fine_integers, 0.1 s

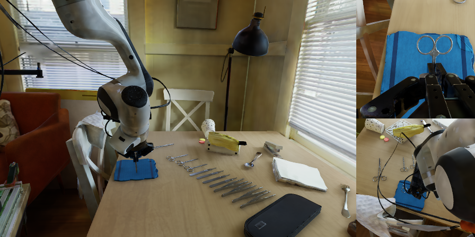R 460 187 51, 15 56 -81, 97 -22 3, 4. Camera 252 -579 432, 43 86 -27, 90 -44 3
45979,18665,5051,-20932,-16872,-6983,449

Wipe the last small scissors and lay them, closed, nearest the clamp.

46440,20951,4085,-20939,-16880,-6962,4
